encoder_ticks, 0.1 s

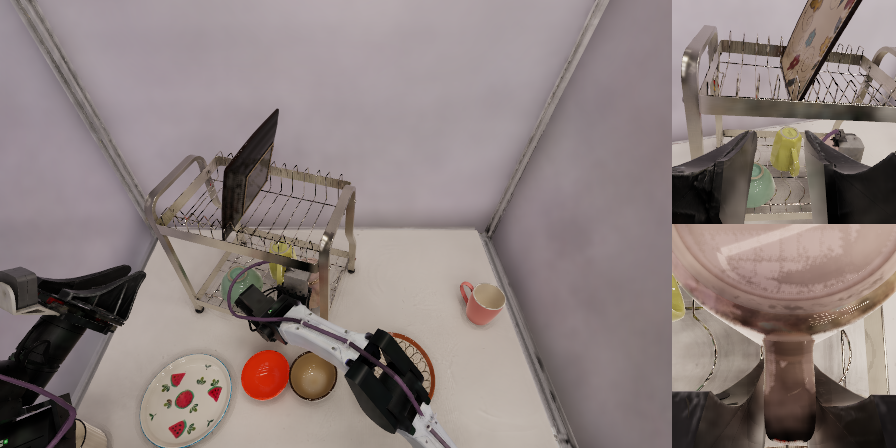R joints 52 135 112 -43 52 58, 406 39 82, 78 -29 -55, -32 -95 3, 19. L joints 24 40 47 19 45 -29, 264 289 433, 89 -35 28, -40 -90 16, 33. Camera -51 -56 877, 69 1 -72, 1 -100 0
2643,3580,3323,1556,2638,2709,19,2325,2500,2588,2265,2565,1717,33

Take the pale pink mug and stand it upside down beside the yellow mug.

2641,3588,3328,1561,2623,2714,0,2325,2500,2588,2265,2565,1717,34
